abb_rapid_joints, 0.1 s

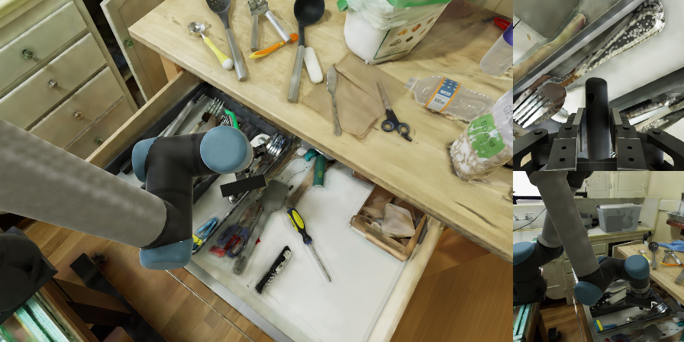R joints -225 -61 127 -162 -64 82, 514 -172 -92, 38 25 -89, -78 60 -16, 21. Camera 232 -451 612, 35 29 -89, 64 -76 1
MoveAbsJ [-225.1,-60.9,127.4,-162.1,-63.9,81.8], vmax, fine, tool0;
g_MoveTo 21.1;

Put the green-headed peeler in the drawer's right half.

MoveAbsJ [-227.4,-65.1,128.9,-158.4,-63.5,79.5], vmax, fine, tool0;
g_MoveTo 0.1;
